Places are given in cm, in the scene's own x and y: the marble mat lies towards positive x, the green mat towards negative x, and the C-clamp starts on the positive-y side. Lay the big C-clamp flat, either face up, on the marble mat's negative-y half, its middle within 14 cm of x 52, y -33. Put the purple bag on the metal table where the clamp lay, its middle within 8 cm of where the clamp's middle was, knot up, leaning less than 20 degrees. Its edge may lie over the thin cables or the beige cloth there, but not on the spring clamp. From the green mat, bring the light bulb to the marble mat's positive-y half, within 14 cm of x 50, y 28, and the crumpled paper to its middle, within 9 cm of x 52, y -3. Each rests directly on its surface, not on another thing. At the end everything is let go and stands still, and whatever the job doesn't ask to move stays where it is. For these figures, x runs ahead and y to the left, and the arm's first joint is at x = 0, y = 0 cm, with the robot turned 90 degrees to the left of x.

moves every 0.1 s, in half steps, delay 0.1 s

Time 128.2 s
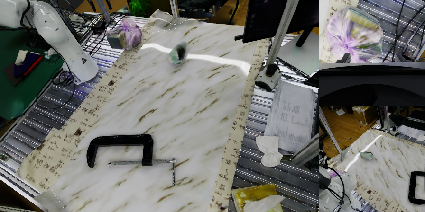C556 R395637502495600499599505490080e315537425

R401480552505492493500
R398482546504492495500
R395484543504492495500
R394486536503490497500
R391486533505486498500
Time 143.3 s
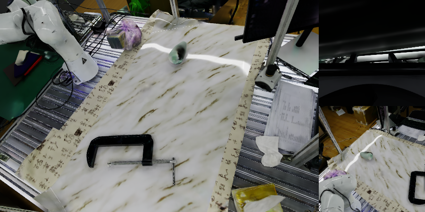C556 R279691553522593530582498443056e277592427

R494538521
R493538523
R493540523
R492542525
R492542525
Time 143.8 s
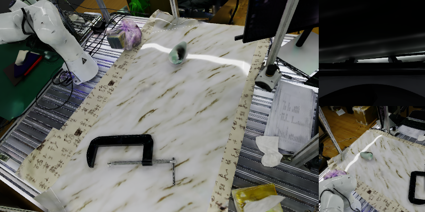C556 R279694552522593530582499443056e277592428

R492542521
R493540519
R493538517
R490532513
R490528509
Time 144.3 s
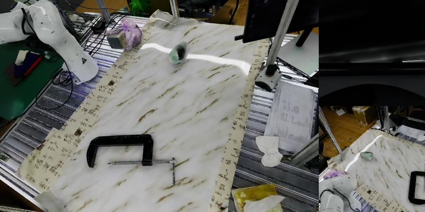C556 R279697552522593529582499443056e277593428

R488526508e497528503
R488524504e497526497
R486522499
R487520495
R486516492
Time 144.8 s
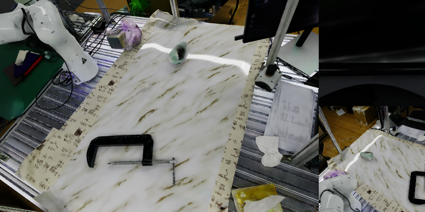C556 R278699551522593530582499443056e277594428

R489516489
R491516490
R494516487
R495516485
R497516486
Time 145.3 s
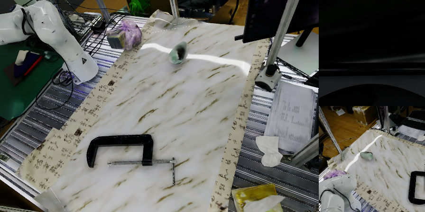C556 R276699548521593530583499444056e277594425

R498516484
R496516481
R498516482
R496516481
R497516480
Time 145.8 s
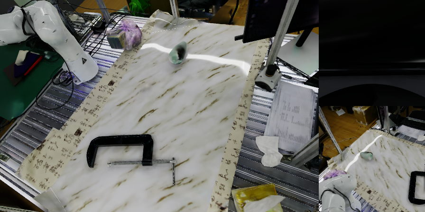C556 R275699546522593531583499444056e278594423

R496516481
R495516479
R495516479
R495516479
R496516477
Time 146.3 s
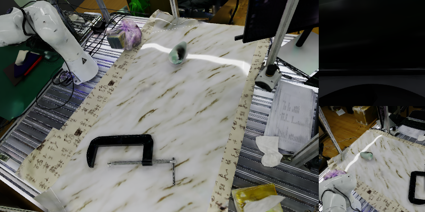C556 R274699543522592531583500444056e279594420

R496516477
R496516477
R496516477
R495516474
R494516476
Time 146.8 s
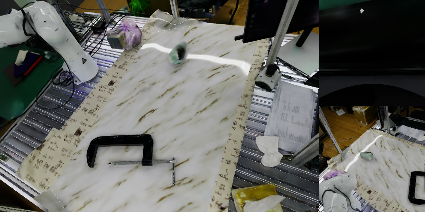C556 R273699540522592532583500444056e280594417

R495516474
R495516474
R495516474
R496516473
R494516472
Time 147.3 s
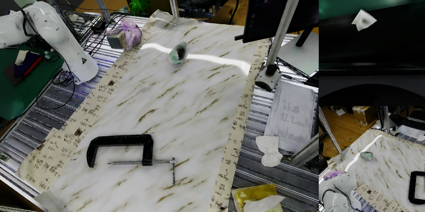C556 R272699537522592532583500444056e281594415

R494516472
R494516470
R494516470
R497516475
R499516480
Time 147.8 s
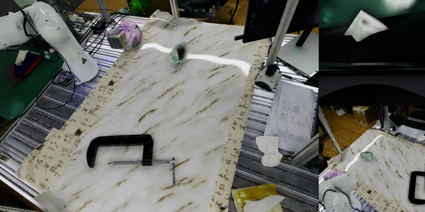C556 R271699535522592533583500444056e281594412

R499516485
R501516487
R500500500500500500500
hold
hold
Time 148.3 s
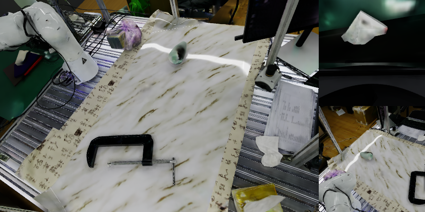C556 R271699534522592533582501443056e282593411

hold
R500488500
R500476500
R500468500495484502526
R499460502492468505526
R499458504489456506514
R496460505486452509500
R492466503485450511500
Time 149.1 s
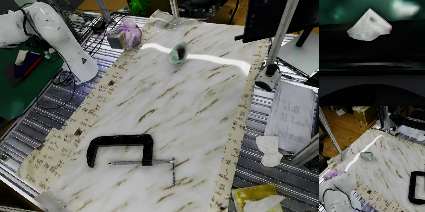C556 R271696533517593531590498456080e283589412

R490472505485450511500
R489476506485450511500
R488478508484450509500
R486478508484450509500
R484480507484450507500
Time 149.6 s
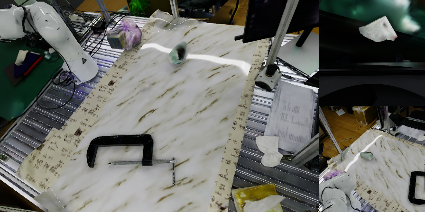C556 R271693530506597524599497487080e284579415

R483482504483452506500
R484484502483452506500e505454547
R484486502481450504500e505458547
R486486503481450504500
R487486501481448499500
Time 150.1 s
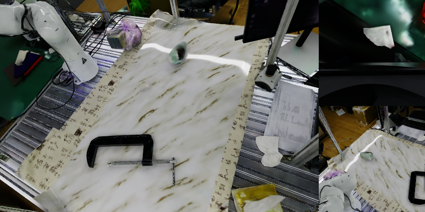C556 R269692528499599515598498518080e285572420

R486486503481448499500
R483486504482448497500
R480486507482446495500
R479486509486454497500
R479486511491464496500
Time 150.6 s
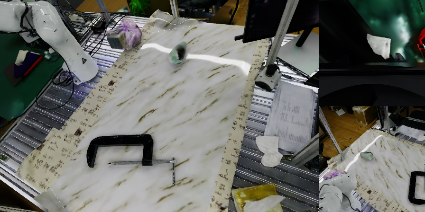C556 R269691525500600504588499548080e286567425

R483488515494476500500
R486490518496486500500
R490490520497492501500
R489492522497494501500
R489490522
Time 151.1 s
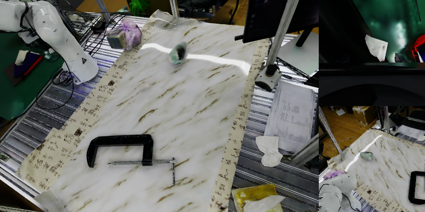C556 R267691524501600501582499557080e287566426

R489490522
R491492522
R493494517
R498496510
hold
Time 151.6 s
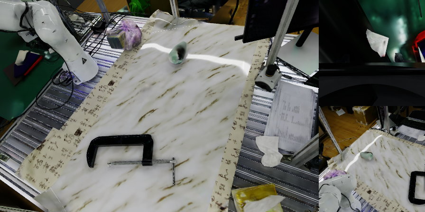C556 R266690527500600500581501559080e286566428

hold
R500500496
R500500496
R501500496
R501500496
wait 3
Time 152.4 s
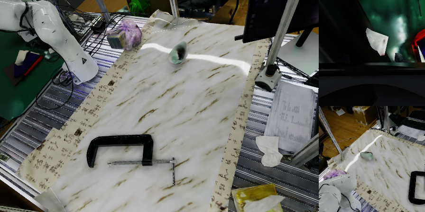C556 R266689527499600499580501559080e286566429

R504500500
R506500500
R506500500
R504500501
R502500501
hold
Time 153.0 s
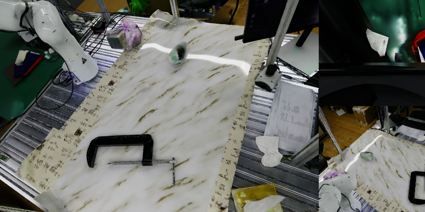C556 R266689526500600499580501559080e286566428

hold
R500518500
R500534500
R500534500
R499542504
R498546510
R497546514
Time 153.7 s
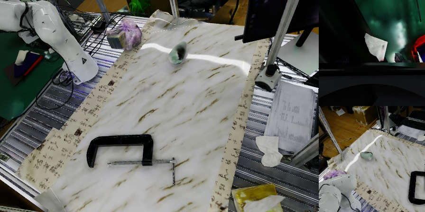C556 R267692524501600498580500560080e286567428

R495542518
R493538519
R488536519
R486536520
R484532519502498505500
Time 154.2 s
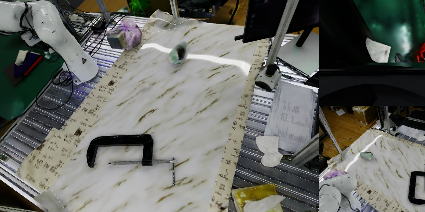C556 R268696524502600499581499559080e284569428

R484532519502498505500
R484530519502498505500
R484526519502496505500
R486524520502496505500
R486520520504496506500
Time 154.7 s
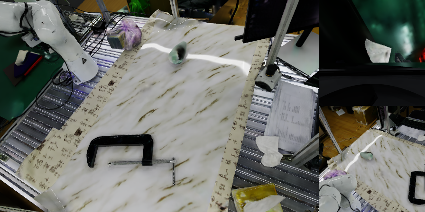C556 R268699524503600498581499558080e284571429

R486518520504498506500
R484518519502498505500
R485518518502498505500
R489516517
R493512512
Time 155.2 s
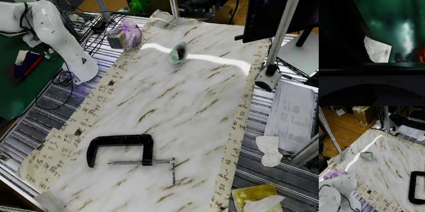C556 R267700525501600499581500559080e283572430

R497506507
R497502503
R496498499
R497496497
R500496496
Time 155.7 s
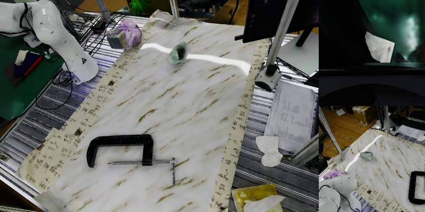C556 R266702527500600500580500559080e282574431

R501496496
R501496496
R501496496
R501496496
R501496496
R501496496
R501496496
R501496496
R501496496
R501496496
R501496496
R501496496
R501498496
R503500499
R502504501
R502506501
R501506503
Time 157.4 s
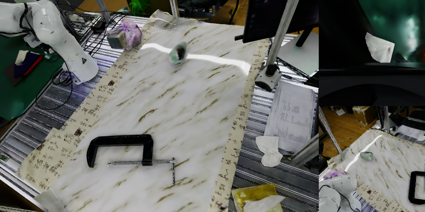C556 R267702526501600500581499559080e282574431

R501508503
R500510504
R500512504
R500514504
R500516504
R500518504
R500520504
R500522504
R500524504
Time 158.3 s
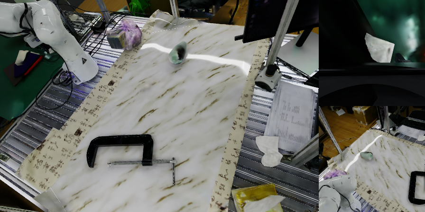C556 R267702526500600500581500559080e282574431

R502526505
R500500500500500500500
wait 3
R501502498
R501504498
R501504498500500500495
R498504499500500500495
R498504499500500500490
R499504497500500500490
R499504497500500500490
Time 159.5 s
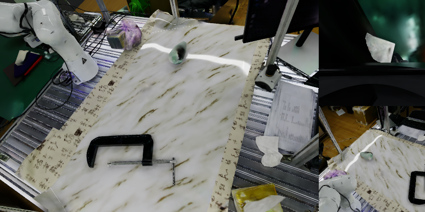C556 R267702527500600501581500559071e282574431

R499504497500500500490
R498504499500500500490
R500504500500500500490
R502504501498500499490
R502504501498500499495
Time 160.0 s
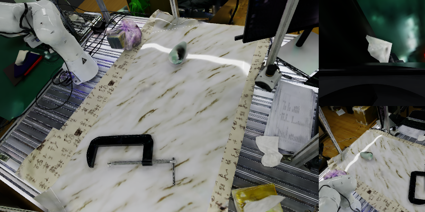C556 R266702526500600501581500559060e282573431

R502504501498500499495
R502504501498500499495
R502504501498500499505
R502504501
R502504501
R502504501
R502504501
R502504501
R502504501
R502496501
R502488501
R502468501
R502450501
R502422501
R500398496
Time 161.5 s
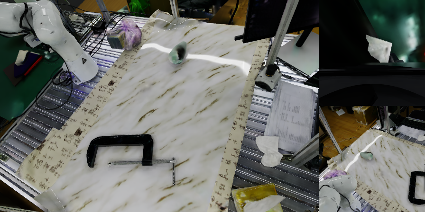C556 R267700527500600501581499559060e283572430

R501372487
R501358481
R516346463497504501500
R529342447
R548358426496506500500
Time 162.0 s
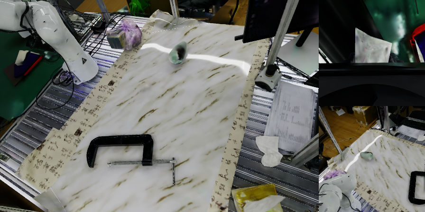C556 R267679528500600502581499559060e290561425

R558378411496506500500e613412413
R565400403496506500500e613430409
R570414403496506499500
R569418405496506499500
R569418411499506497500
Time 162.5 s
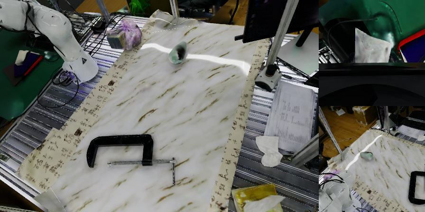C556 R276658514499600500583501556060e307549410

R569416415501506498500
R572412420503506497500
R579406430506506496500
R582404433511506494500
R589402442513506494500
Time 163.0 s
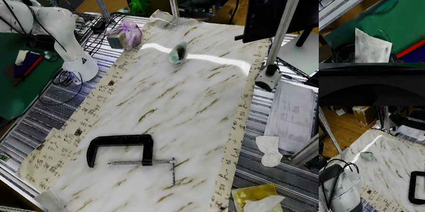C556 R288646499498600495584505553060e324547395

R595404449513506494500
R600418470512506496500
R602430492511506498500
R602442507510506497500
R579456507507502498500
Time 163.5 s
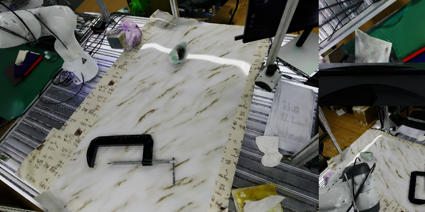C556 R304634493500600498587501550060e334556381

R574468520
R574476535504502500500
R583478547503504499500
R592480555504508500500
R594480556504512500500
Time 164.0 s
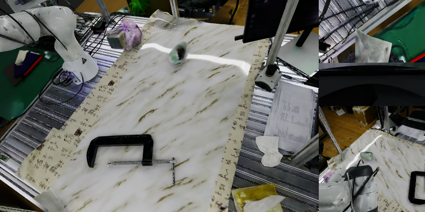C556 R317632498500600498588501547060e331557381

R594484551503514499500
R594486545502520501500
R594486541500524500500
R595488537500526500500
R597488531500530500500
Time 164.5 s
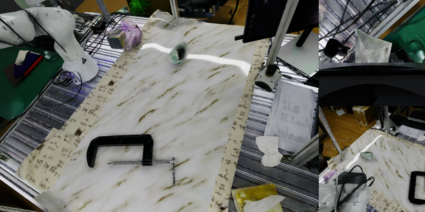C556 R334631506501600499594499534060e322555388

R599488526502532501500
R596486522502532501500
R597486514502534501500
R599486510502534501500
R600486507500534500500
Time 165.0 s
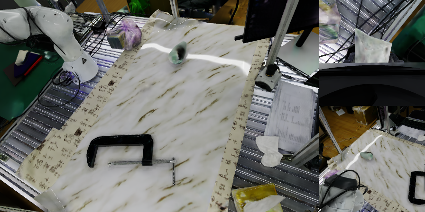C556 R352631510500600499599500514060e315551398

R601488499500532500500
R601488494500528500500e475482555
R601488490503526499500e479482554
R601488483503518499500
R603486478503512499500
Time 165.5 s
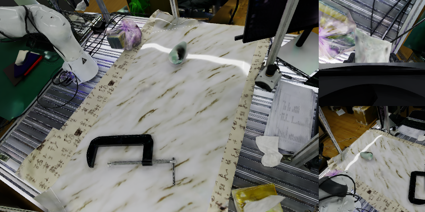C556 R370631509500600499600500494060e310548408

R601488473503510499500
R598488467502506501500
R596488462500504500500
R596488458500504500500
R592490452
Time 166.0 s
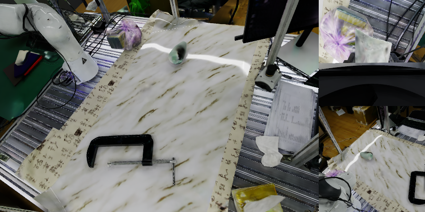C556 R387631503500600499599500487060e308545415

R587492446503502499500
R585494441503502499500
R579498434501502498500
R575500428501502498500
R572500425501504498500
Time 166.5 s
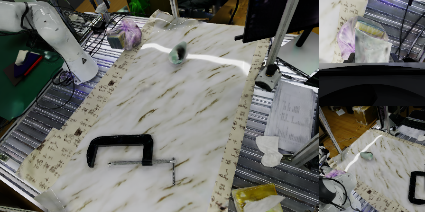C556 R402631492499600499599501484060e308542421

R569502422
R568504419501504498500
R566506418
R562508417501502498500
R561508414501502498500e509486538
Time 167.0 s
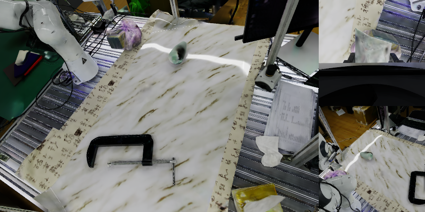C556 R413634478499600499598501481060e308541427

R559508415501502498500
R559510414501504498500
R558510411
R558512411501504498500
R556512410
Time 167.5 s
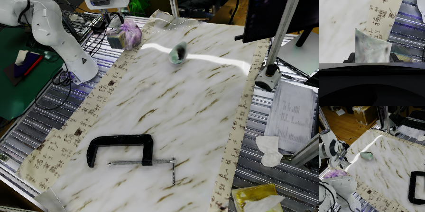C556 R422637463499600500598501478060e311538433

R556512410501504498500
R556510410
R557510408498504499500
R560508407
R562506406
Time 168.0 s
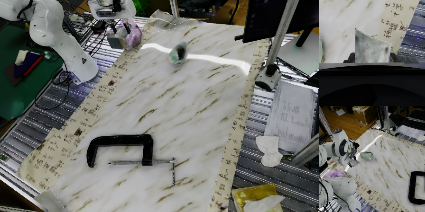C556 R430641448500600501597500475060e319533438

R563506404498502499500
R564508402497504501500
R564510402
R564510402497504501500
R564510401
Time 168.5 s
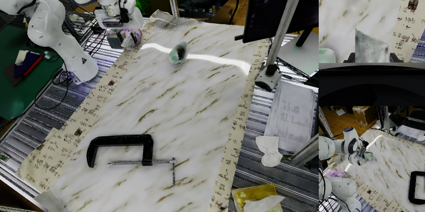C556 R438644433500600501596500472060e332527440

R562510400497504501500
R561510397
R562512395496504500500
R560512395
R560514395496502500500
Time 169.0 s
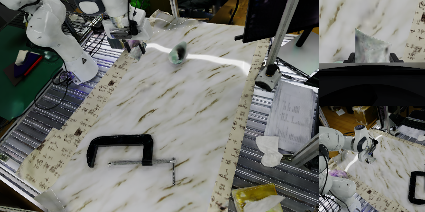C556 R447648417500600502595500469060e347524438

R560516395496502500500
R559516396497504501500
R558526400
R558534407500504500500
R556542410501504498500
